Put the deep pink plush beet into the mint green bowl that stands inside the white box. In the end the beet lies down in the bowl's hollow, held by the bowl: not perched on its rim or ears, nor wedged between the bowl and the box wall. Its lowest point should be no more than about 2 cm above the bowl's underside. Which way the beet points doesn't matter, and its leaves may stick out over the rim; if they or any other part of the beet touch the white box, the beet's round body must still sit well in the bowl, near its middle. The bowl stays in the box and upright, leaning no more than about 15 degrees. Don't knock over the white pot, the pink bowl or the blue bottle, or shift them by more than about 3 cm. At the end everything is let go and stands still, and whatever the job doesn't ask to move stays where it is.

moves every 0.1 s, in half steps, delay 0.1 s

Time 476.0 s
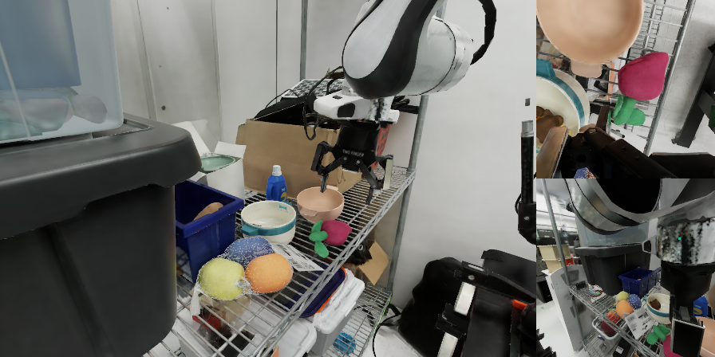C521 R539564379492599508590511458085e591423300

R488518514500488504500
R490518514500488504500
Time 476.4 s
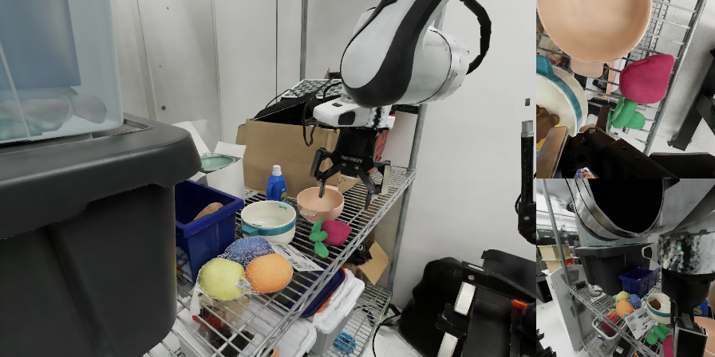C521 R538566380491599507592511462085e591425302

R492508514500494504500
R492504512500496504500
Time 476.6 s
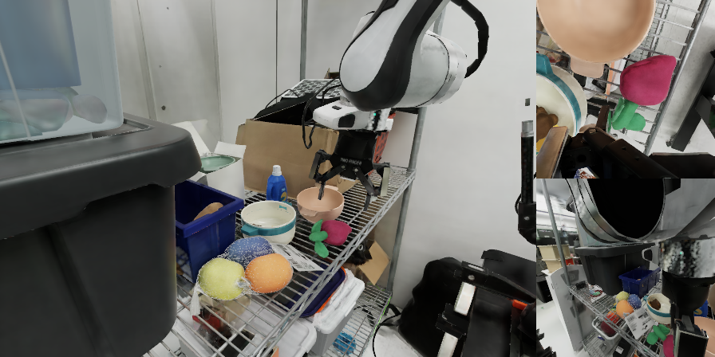C521 R538567380491599507592511463085e591426302

R494500510
R494500510
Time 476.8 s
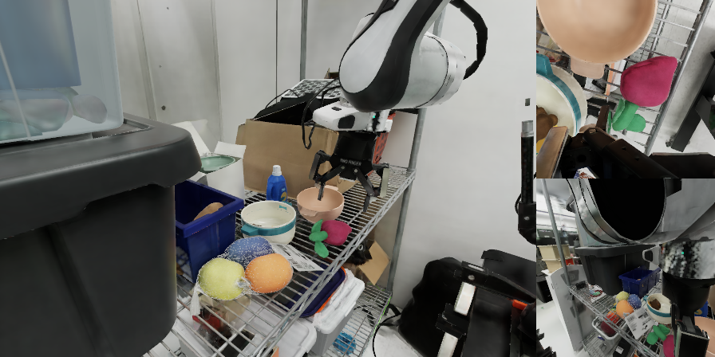C521 R538567380491599507593511464085e591426303

R494500510
R494500508
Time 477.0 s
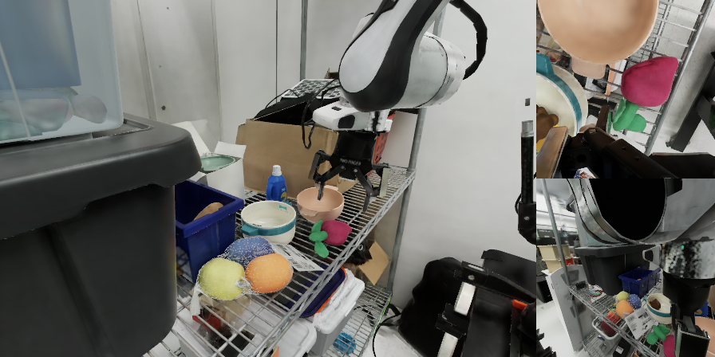C521 R538567381490599507593512464085e591426303

R496500506
hold
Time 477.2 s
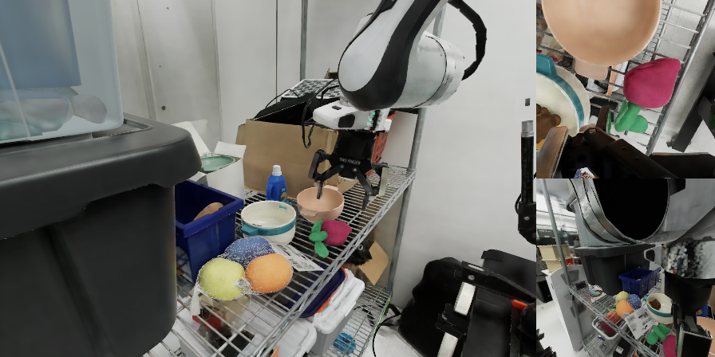C521 R537567381489599507593512465085e591426303

hold
hold
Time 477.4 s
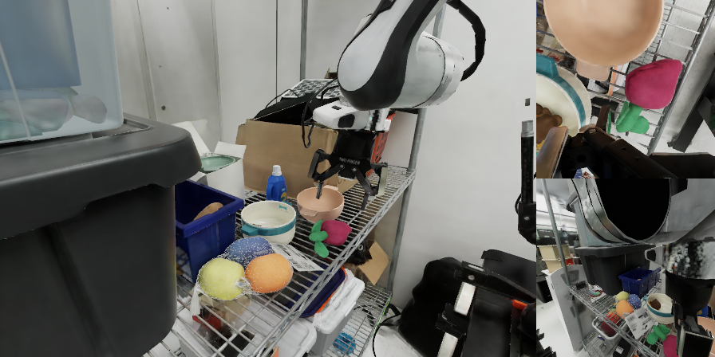C521 R537567382489599507593513465085e591427303

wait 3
R496530500498500496500
R494554500496500492500
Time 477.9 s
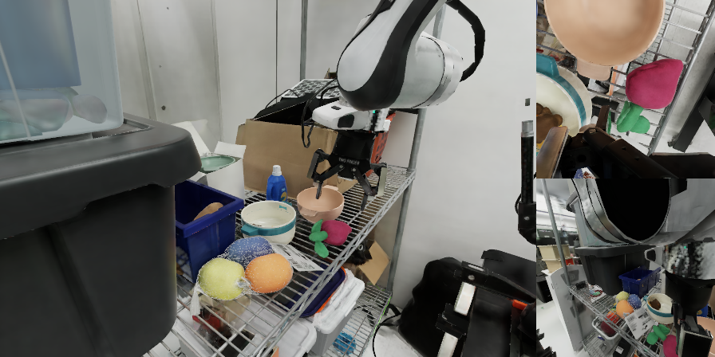C521 R537568381489599507593512465085e591427304

R492564500496502490500
R490570504498502492500
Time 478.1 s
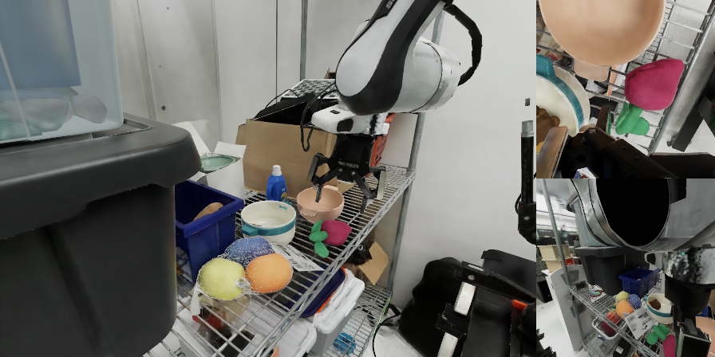C521 R536572381490599505593511465085e589429305

R494564508500502492500
R498554512502502494500
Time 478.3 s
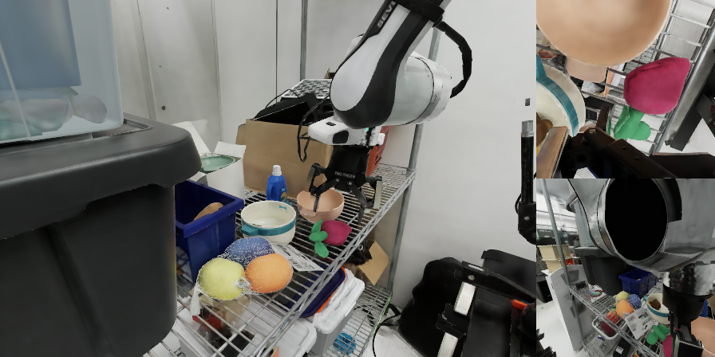C521 R535577380491599504593510465085e588433307

R500538512502504494500
R502530512502504494500
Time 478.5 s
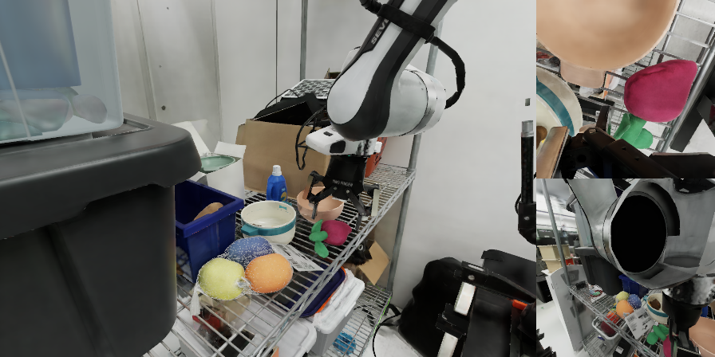C521 R535581381491600503593510465085e587435309

R502524510502502494500
R502520510504502494500
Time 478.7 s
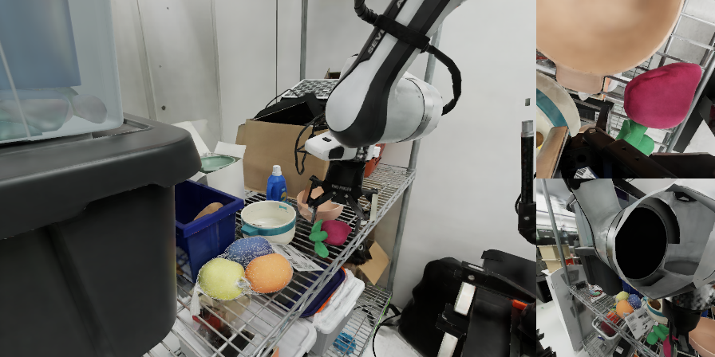C521 R535582381491600503593510465085e586436310

R502520508504502494500
R502520508504502494500
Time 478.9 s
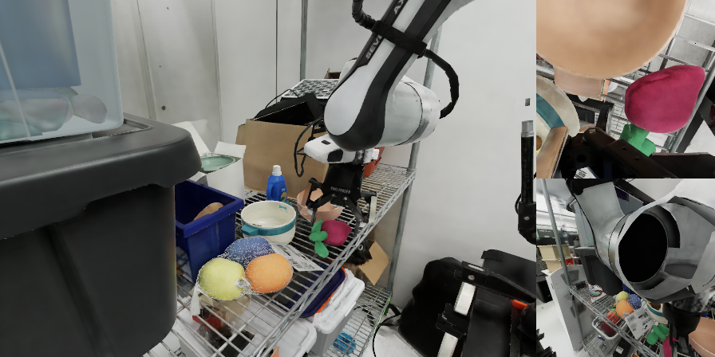C521 R535584381491600503593510465085e586438310

R504520506504504494500
R502520506504504494500
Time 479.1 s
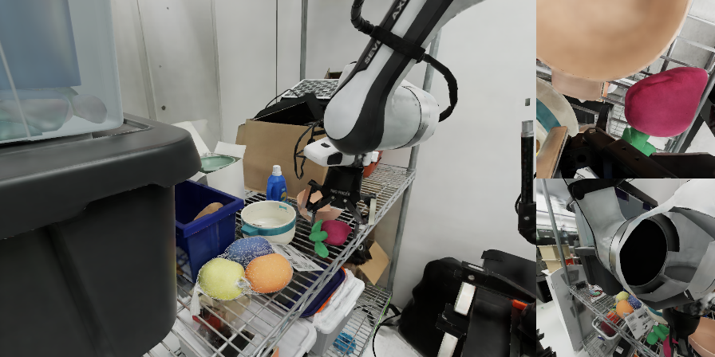C521 R535585381491600503593510465085e585439311

R504514506504504494500
R504510506502502494500
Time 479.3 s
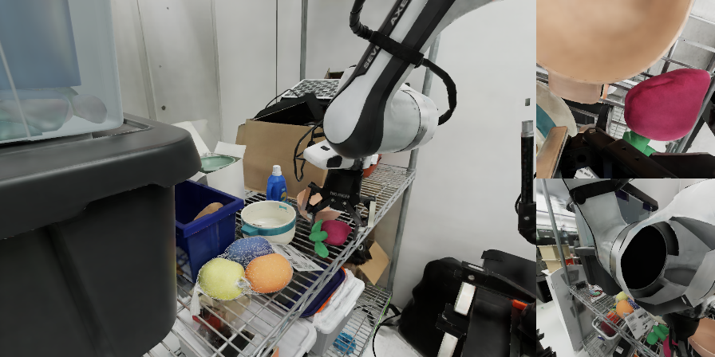C521 R535587381491600503593510465085e585440311

R504504506502502494500
R504502506502502494500
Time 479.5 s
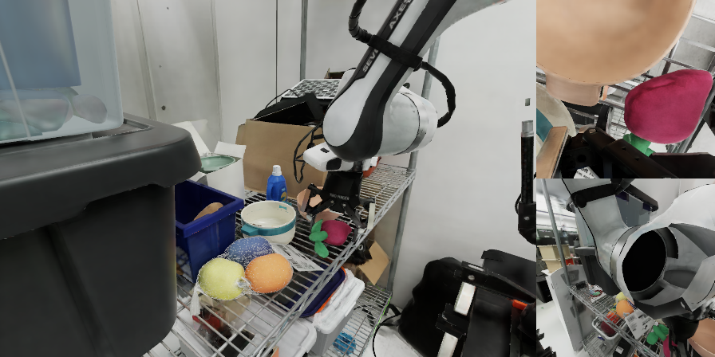C521 R535587381491600503593510465085e585440312

R506500506502502494500
R506500504502502494500
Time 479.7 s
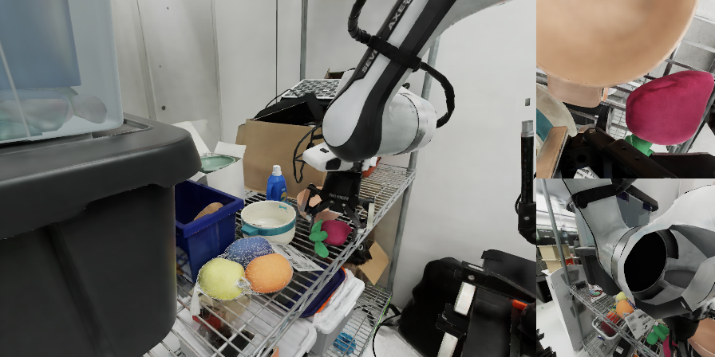C521 R534587382491600504593510465085e585440312

R506500502
hold
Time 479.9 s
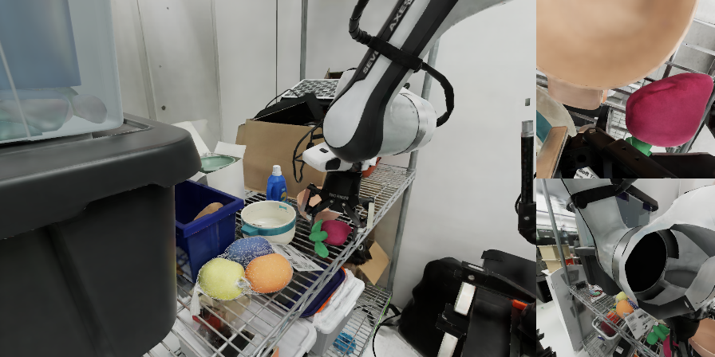C521 R535587382492600505593509465085e585440312

hold
hold
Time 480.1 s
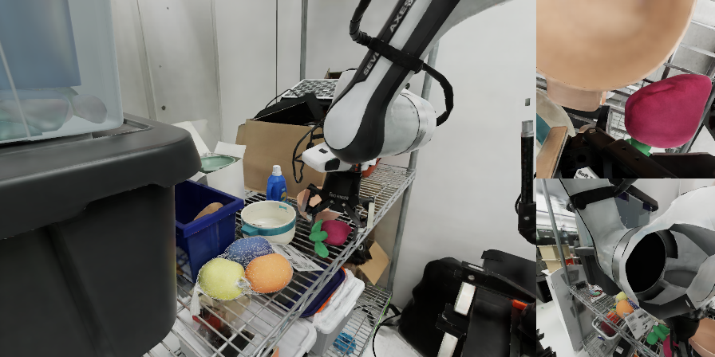C521 R535587382493600505593508464085e584440311

hold
hold
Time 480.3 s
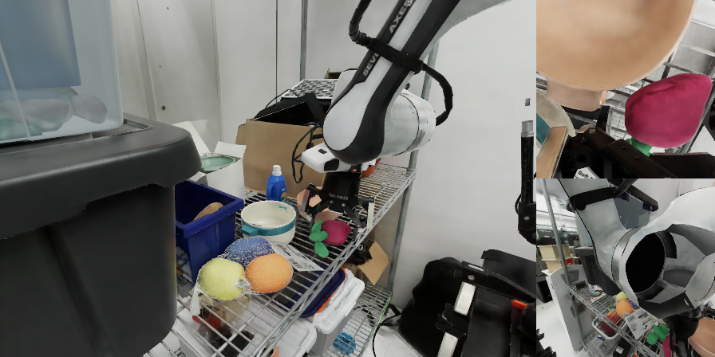C521 R535587382493600505593508464085e584440311

hold
hold
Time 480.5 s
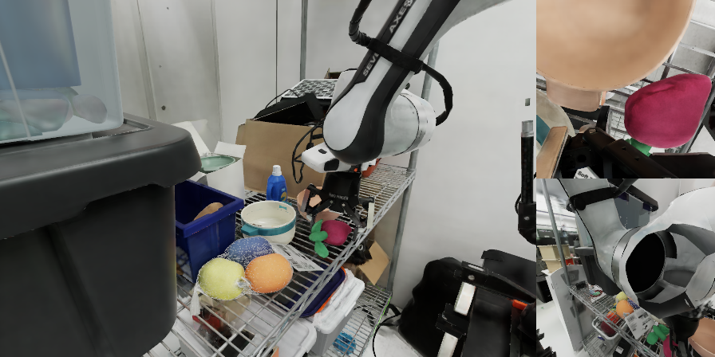C521 R535587382494600505593508464085e584440311

hold
hold
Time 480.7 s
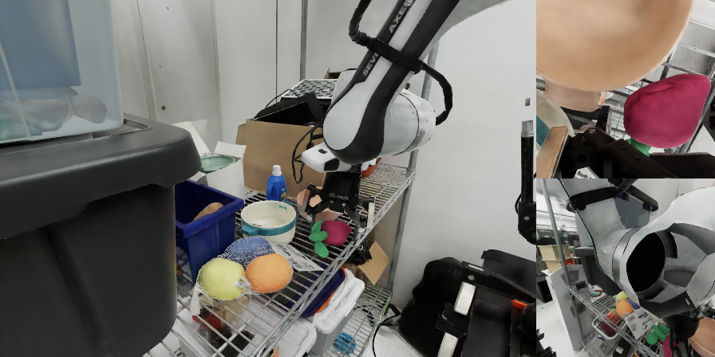C521 R535587382494600505593507464085e584440311

R500500500500500500460
R500500500500500502460
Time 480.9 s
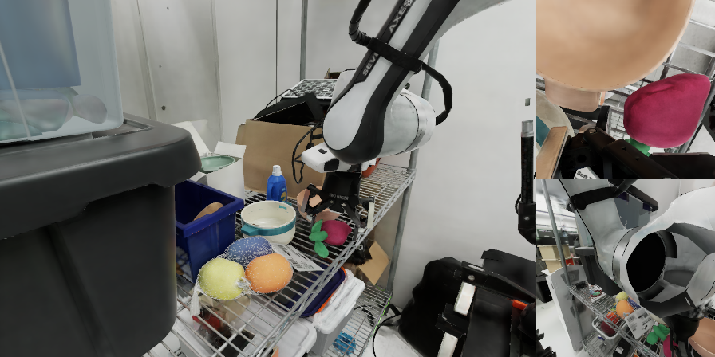C521 R535587382494600505593507464083e584440311

R500500500500500502460
R500500500500500502460
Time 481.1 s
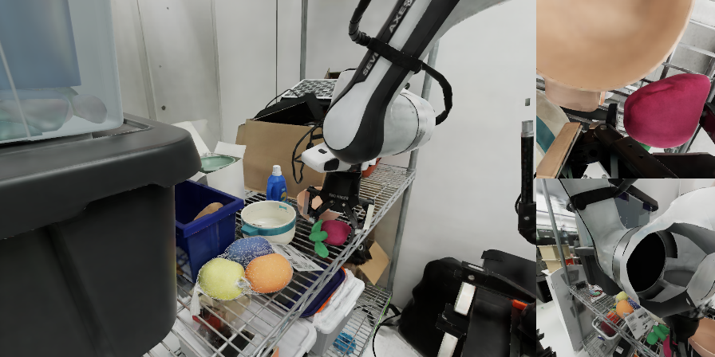C521 R535587382494600505593507464062e584440311

R500498500500500502460
R500500498500500500460
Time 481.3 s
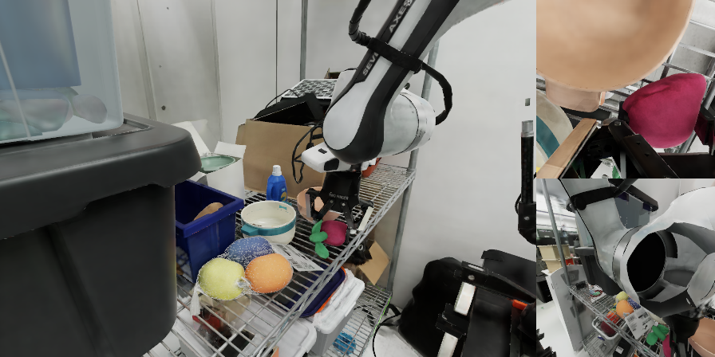C521 R535587382494600505593507464055e584440311

R500498498500500500460
R500498498500500500460
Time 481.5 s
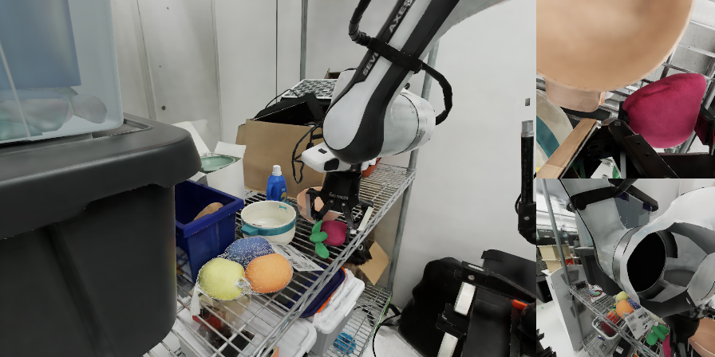C521 R535587382494600505593507464055e584440311

R500480498
R502462498500502502490
R502430498502510504490
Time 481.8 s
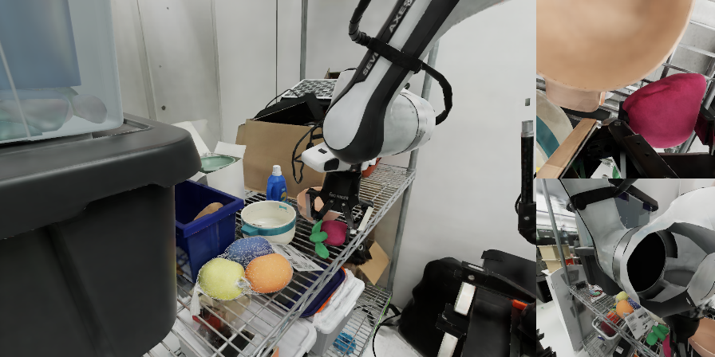C521 R535587382494600505593508464055e584440311

R502400494502516506490
R500378490504530508490
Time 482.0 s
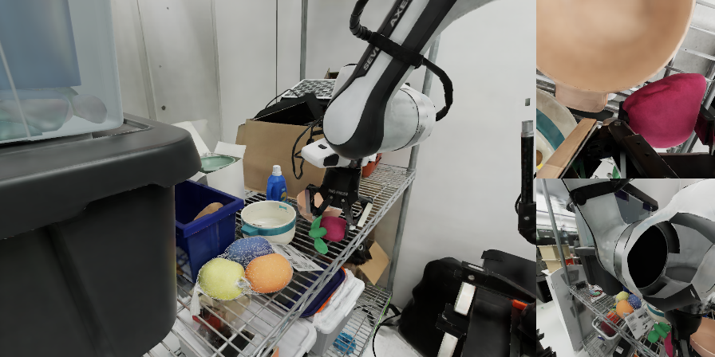C521 R535582384493599507592509462055e585437310

R498368484504540512490
R492368482504548514490
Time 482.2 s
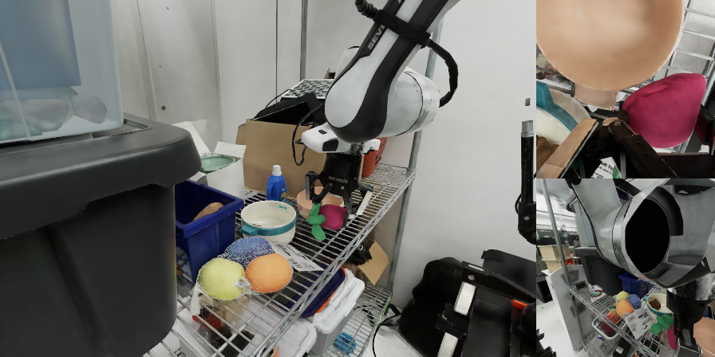C521 R534574386491599509588513454055e587433307

R488372482502552516490
R478378488502554518490
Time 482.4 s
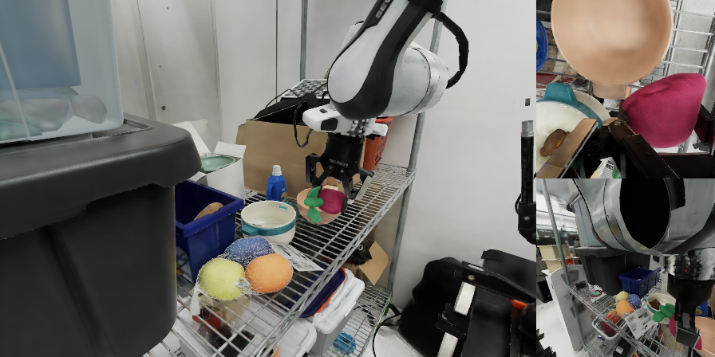C521 R532565386488598512581517444055e589428303

R472386494502554518490
R462394504502554520490
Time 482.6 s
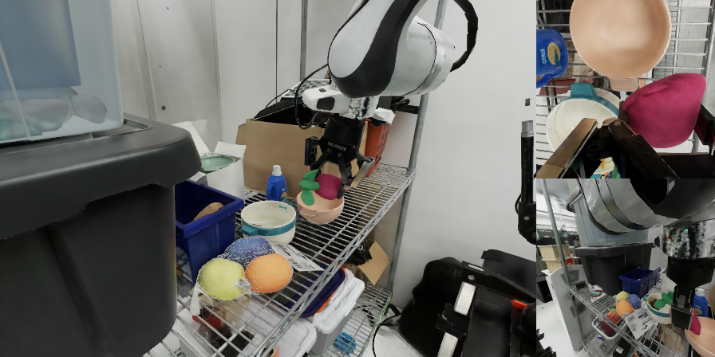C521 R530556387485598515572522434055e590424300

R452404510500554520490
R440416519500552520490
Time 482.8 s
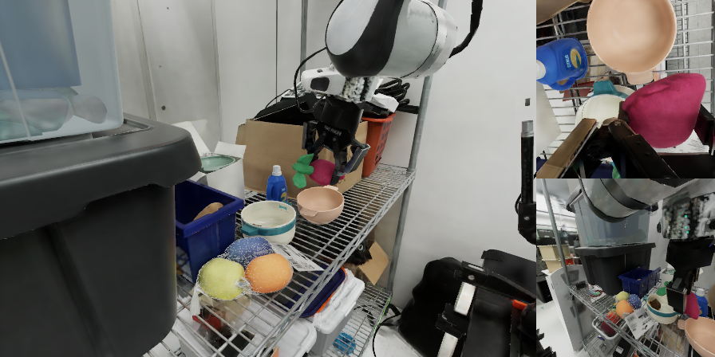C521 R526549389482597518562526426054e590422297

R430424529500552522490
R422438537500550522490
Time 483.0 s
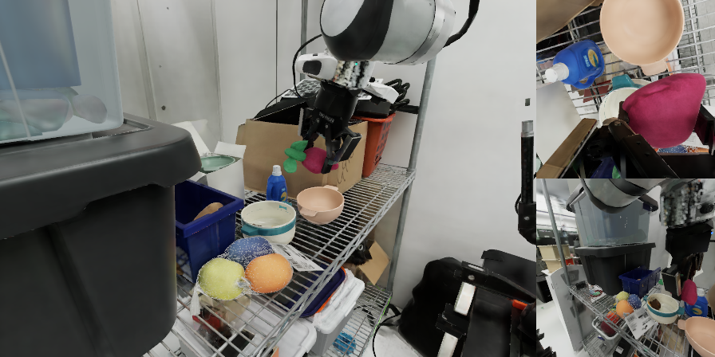C521 R522544391479595521551529419054e590421295

R418450541498550522490
R436468535498538518490
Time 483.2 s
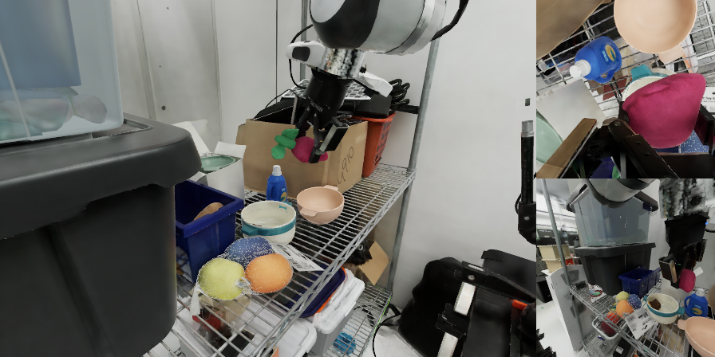C521 R516539393477594524539532413054e588421294

R432480539498538518490
R426486545498538520490
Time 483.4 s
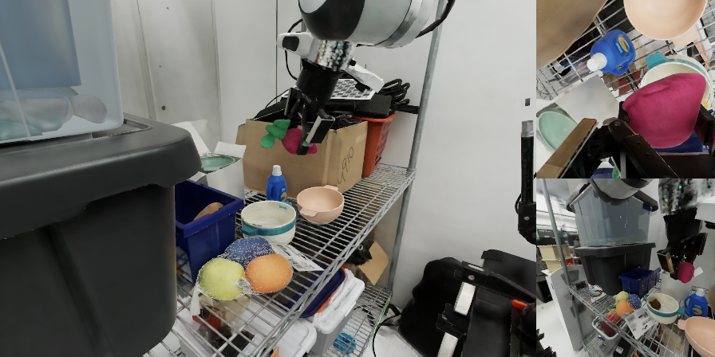C521 R512536395475593526530533410054e587422295

R436492541498532516490
R426494547498534518490
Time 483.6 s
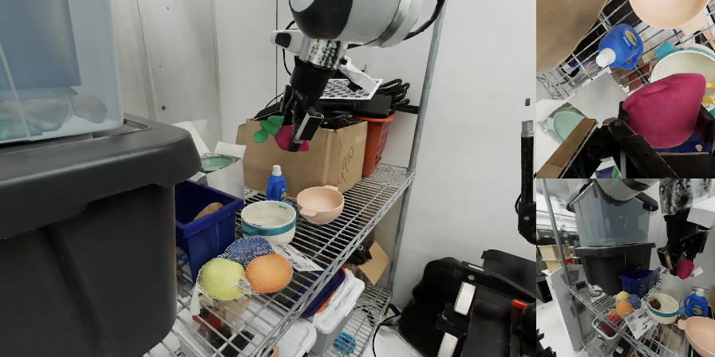C521 R507535398473592528520533408054e585424295

R419494553498538520490
R430496547500532518490
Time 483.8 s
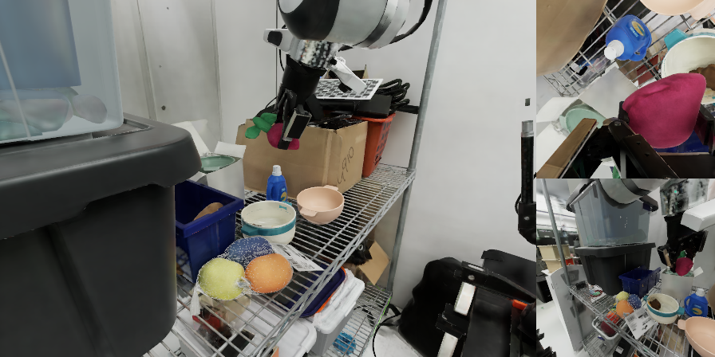C521 R503535400472591529511533406054e582426296

R422498549500534520490
R415502553500536522490
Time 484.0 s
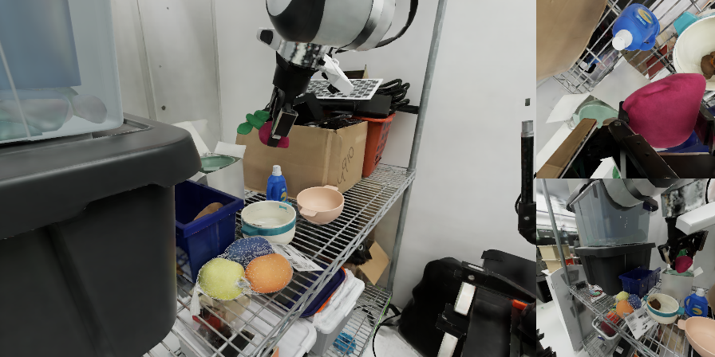C521 R498534403470590530502533405054e580429298

R428502549500532520490
R419504553502532522490
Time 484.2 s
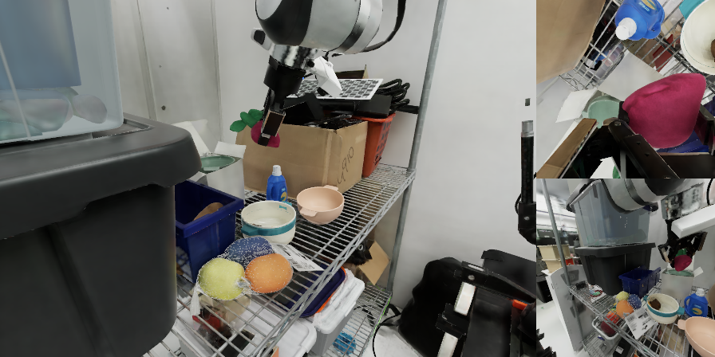C521 R494534405469589532493531405054e578432299

R413506557502536524490
R425506551502530522490
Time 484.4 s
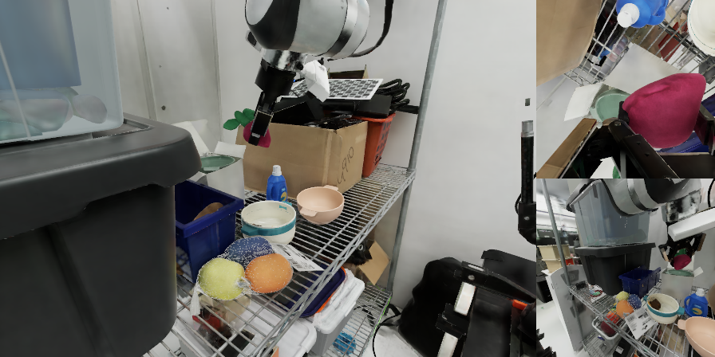C521 R489534408467588534484530406054e575435300

R417510555502532524490
R413512559500536526490
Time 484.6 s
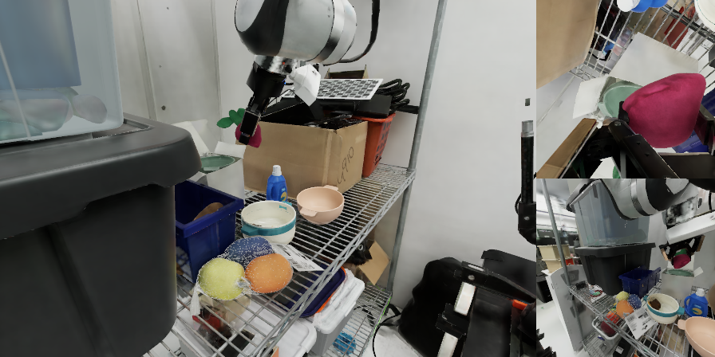C521 R484535411465587535476528407054e572439301

R425510553502530522490
R423514551502530524490
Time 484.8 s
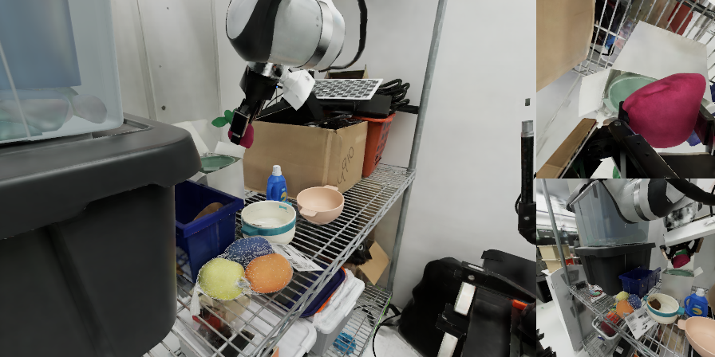C521 R481536413464586537468526409054e571443302

R426516547502530524490
R432512543502528524490
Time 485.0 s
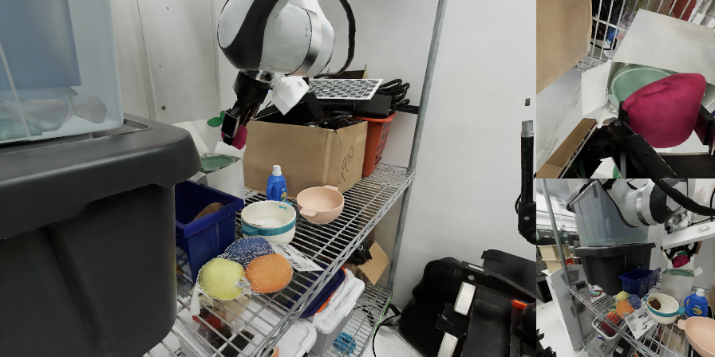C521 R476537416462584539459522412054e568449303

R438512541502528524490
R444510535502528524490
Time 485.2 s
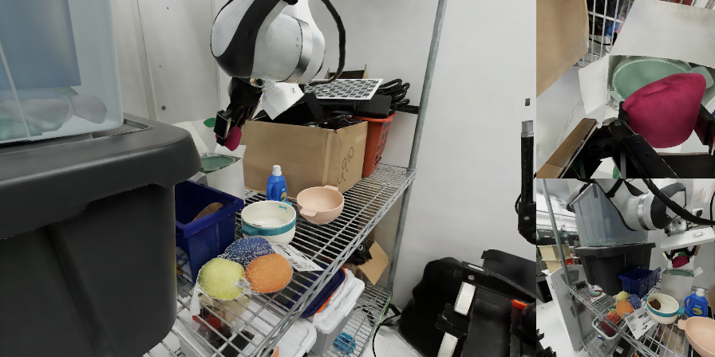C521 R473538418461583540453520414054e566452304

R452508534502526522490
R458506528502522520490
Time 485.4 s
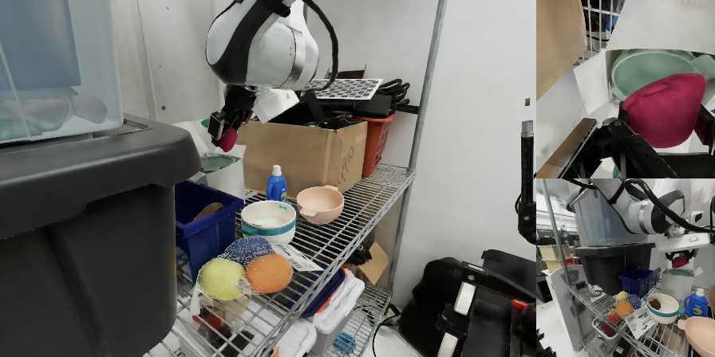C521 R470539420460581542445516418054e565457305

R462504524502522520490
R466502522502522522490
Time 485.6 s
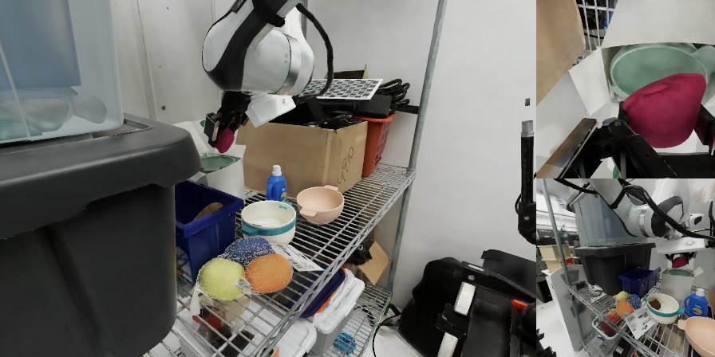C521 R468540421459580543442513420054e564459305

R468502520500524524490
R472502516502520520490
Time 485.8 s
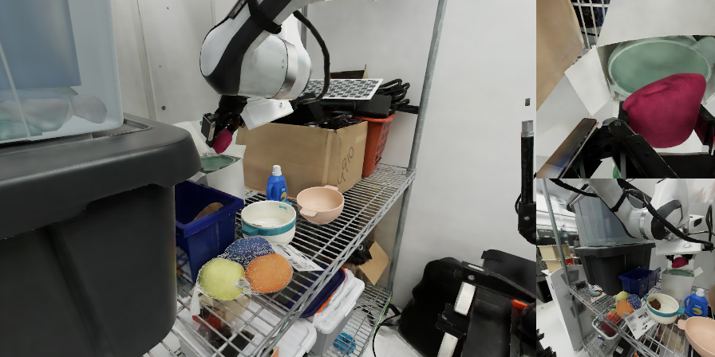C521 R466541422457578545436508424054e563462306

R476502516502520520490
R476500514500522522490
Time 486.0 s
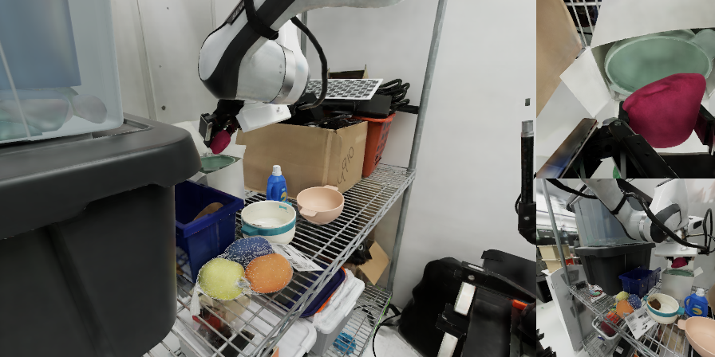C521 R465541423456577546432505427054e563464306

R480498512502516518490
R484498510504510512490
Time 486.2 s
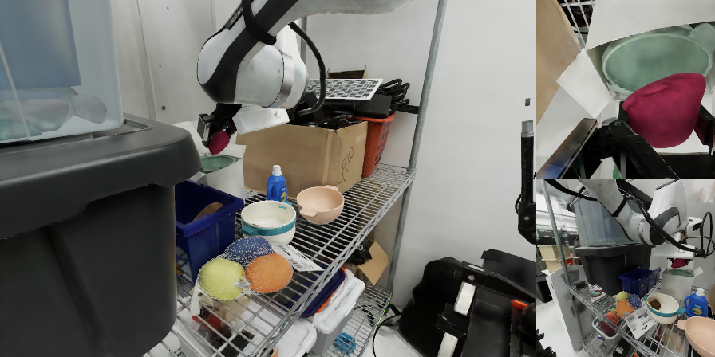C521 R464542423455576547428501430054e562465306

R486496508504506506490
R488494506504504504490
